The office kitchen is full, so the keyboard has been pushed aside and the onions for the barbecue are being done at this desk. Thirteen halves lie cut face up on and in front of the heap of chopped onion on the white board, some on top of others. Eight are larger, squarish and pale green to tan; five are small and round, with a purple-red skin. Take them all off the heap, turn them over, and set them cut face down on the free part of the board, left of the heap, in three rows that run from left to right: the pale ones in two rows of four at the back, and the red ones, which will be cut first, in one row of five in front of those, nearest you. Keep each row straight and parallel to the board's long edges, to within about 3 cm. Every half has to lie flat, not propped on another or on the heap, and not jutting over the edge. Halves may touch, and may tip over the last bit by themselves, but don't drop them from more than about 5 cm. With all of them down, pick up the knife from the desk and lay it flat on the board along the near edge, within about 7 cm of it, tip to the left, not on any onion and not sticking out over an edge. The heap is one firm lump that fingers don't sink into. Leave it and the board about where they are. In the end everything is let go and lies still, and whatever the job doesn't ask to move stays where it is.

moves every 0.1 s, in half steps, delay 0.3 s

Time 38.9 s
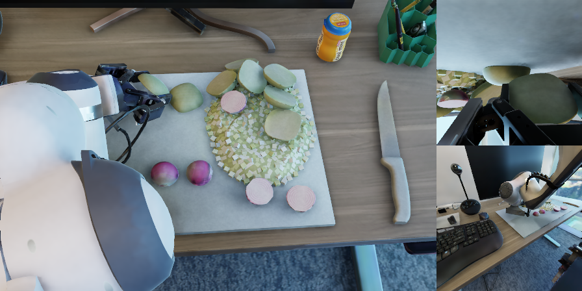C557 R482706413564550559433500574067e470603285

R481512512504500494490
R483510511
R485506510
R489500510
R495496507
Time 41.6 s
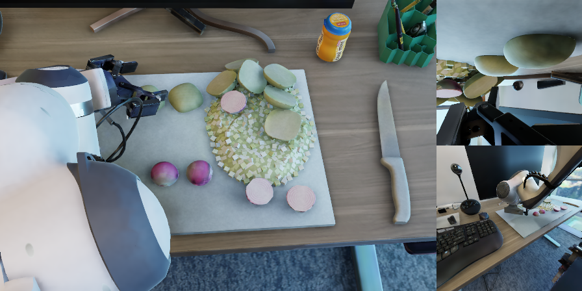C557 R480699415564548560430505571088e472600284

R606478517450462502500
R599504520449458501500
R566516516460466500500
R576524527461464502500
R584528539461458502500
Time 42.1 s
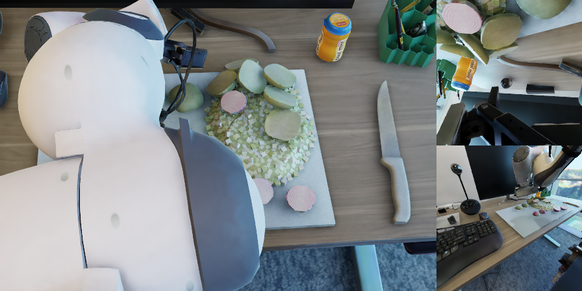C557 R498685419550566556415527545088e488586284

R587542549463458503500
R593556557468460503500
R574578555479472503500
R551594549488484504500
R524580539496494504500
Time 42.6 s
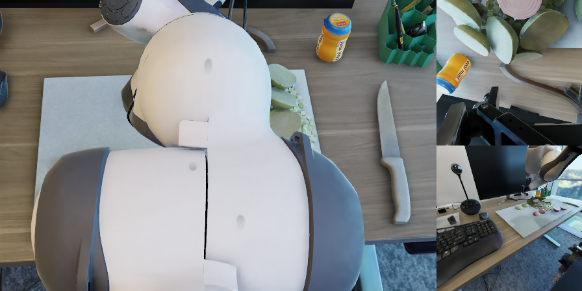C557 R514687422537579548407536512088e503588286

R507560532
R503536528
R507522523
R512518521
R513516518
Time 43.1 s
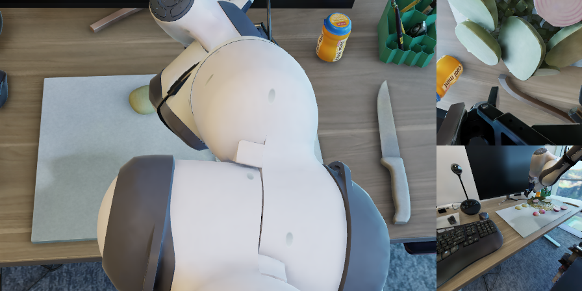C557 R518696425532583546406535501088e510597289

R514508515
R513498513
R509490509
R504488504
R500490500
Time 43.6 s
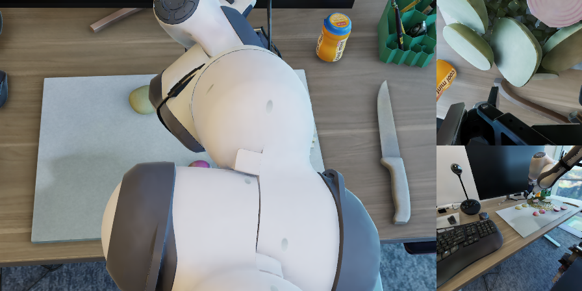C557 R519700427531583546406533503088e510602290

R498496496
R499500494
R501500493
R501500493
R501498493
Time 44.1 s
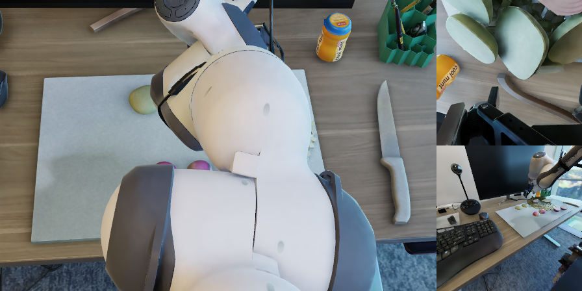C557 R520699429532582547406534504088e510603291

R499498494
R499498494
R499498494
R499498494
R500498496
R500498496
R500496496
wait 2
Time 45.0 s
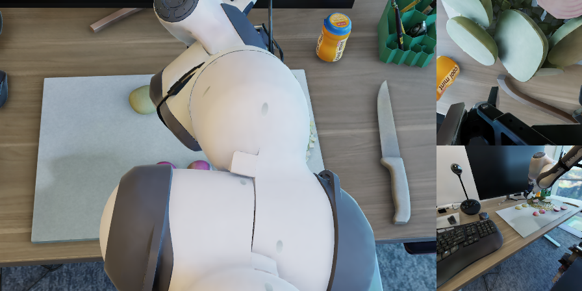C557 R520699428532583546406535503088e509602290

hold
hold
hold
hold
hold
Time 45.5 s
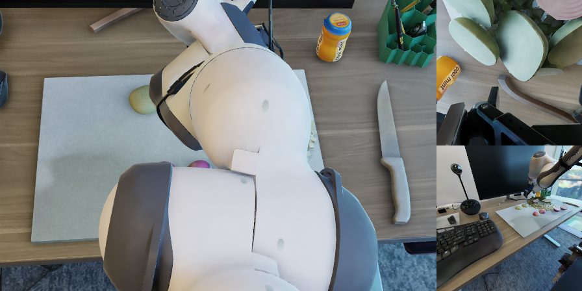C557 R520698428532583546406535503088e509601290

hold
R504518507499494503500
R508532512497488508500
R512546516497486508500
R513554522499488507500
R510552529501490506500
R503546534504492504500
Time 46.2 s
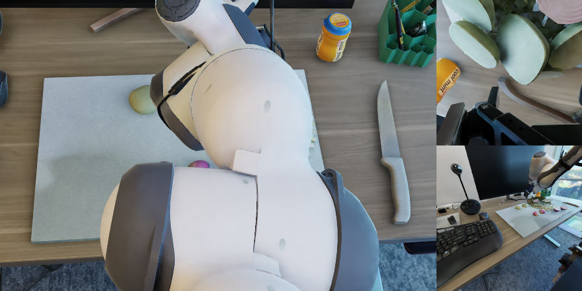C557 R521700427531584545406534502088e510603290

R499538534504492504500
R499530534506494504500
R499522530506494504500
R500516527504494504500
R500512522504494504500
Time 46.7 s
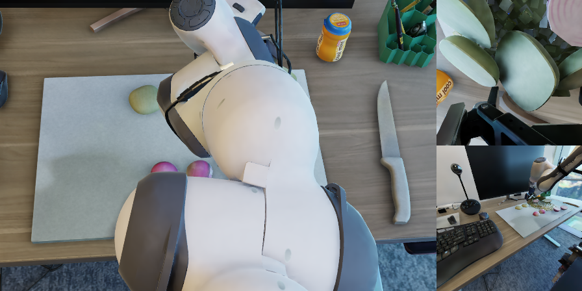C557 R523707428529585544405532499088e512608291

R499510521504494503500
R501510520504494503500
R500510518504494503500
R500508518504496503500
R502502517
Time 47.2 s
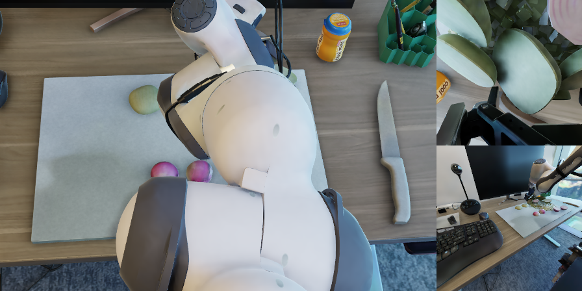C557 R523708429528585545405532499088e512611291

R503496514
R500492509
R498494505
R498496501
hold
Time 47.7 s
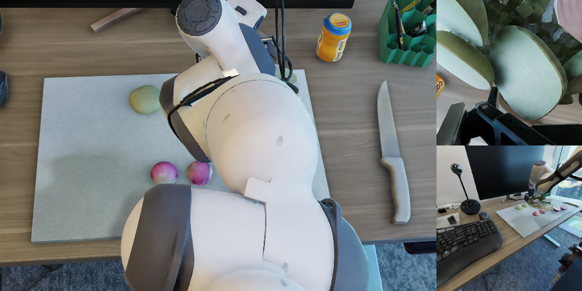C557 R523710431527585546405531498088e512615292

R498500496
R498500496
R498500496
R498500496
R498500496
R498500496
R498500496
R500500496
R500500496
R502500495
R503500496
R503498496
R504496498
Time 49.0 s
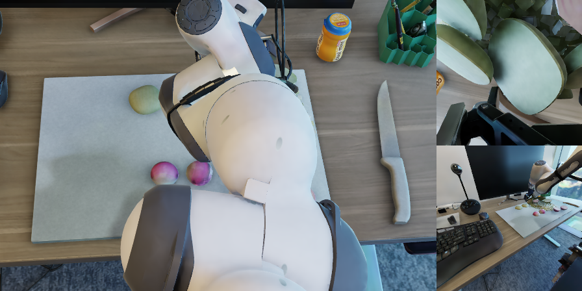C557 R522709431526585547405531498088e512615292

R504496498
R504496498500500500460
R504496498500500500460
R502496499500500500460
R502496499500500500460
R496486506500498500460
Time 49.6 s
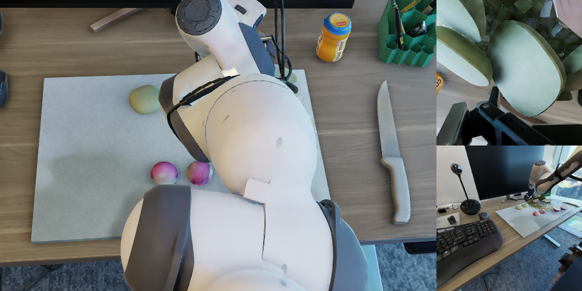C557 R522709431526585546405531498076e512615292

R495472516500498500460
R487444518498480483460
R475420517496462469490
R462418492490436445490
R455424464487418424490
